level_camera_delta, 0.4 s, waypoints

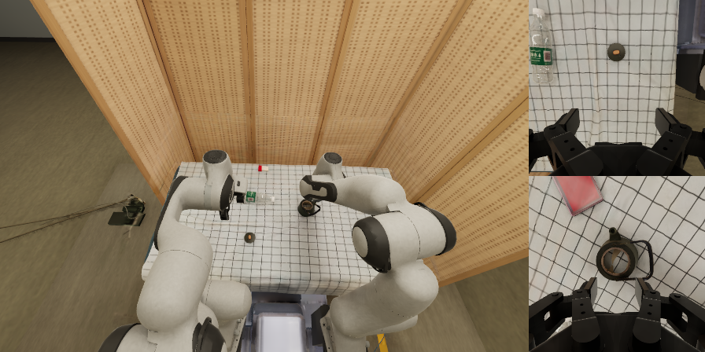R 250 974 641, -6 99 12, 42 13 -90, 44. L -146 822 477, -1 100 4, -5 4 -100, 85. Camera 1153, 0 79 62, 100 0 0

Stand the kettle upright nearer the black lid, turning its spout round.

R474564552502489501501
